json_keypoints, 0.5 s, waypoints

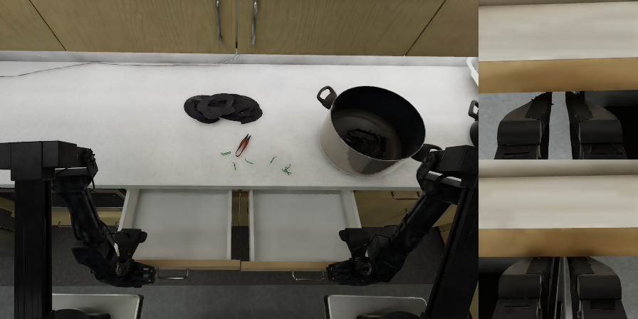R 126 -334 -69, 0 3 -100, -1 -100 -3, 11. L 112 301 -75, -6 0 -100, -1 -100 0, 11. Camera 97 -4 766, 46 -1 -89, 1 -100 1
{"right": {"points": [126.2, -337.1, 51.1, 125.9, -318.3, -68.5, 125.6, -349.5, -69.3]}, "left": {"points": [118.8, 301.6, 44.3, 111.9, 285.7, -75.4, 112.4, 316.7, -75.5]}}

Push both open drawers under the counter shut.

{"right": {"points": [118.7, -332.2, 49.0, 115.8, -312.6, -70.3, 115.7, -343.3, -71.4]}, "left": {"points": [118.6, 301.5, 44.4, 110.4, 285.9, -75.3, 110.8, 315.9, -75.4]}}
